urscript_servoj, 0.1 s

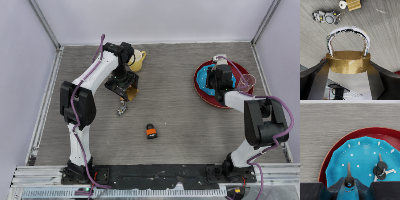R joints 6 94 45 19 4 2, 439 -268 78, 87 2 -50, 3 -100 0, 20. L joints -23 118 107 -80 0 -83, 343 120 117, -2 1 -100, 86 -51 -2, 67. Camera -173 7 954, 49 2 -87, -1 -100 -3
servoj([0.1112, 1.6471, 0.7876, 0.3350, 0.0716, 0.0348]) # right
rq_move(197) # right
servoj([-0.4054, 2.0636, 1.8759, -1.4022, 0.0013, -1.4462]) # left
rq_move(59) # left

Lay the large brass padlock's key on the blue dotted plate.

servoj([0.1032, 1.7037, 0.7698, 0.3984, 0.1056, 0.0459]) # right
rq_move(255) # right
rq_move(179) # left
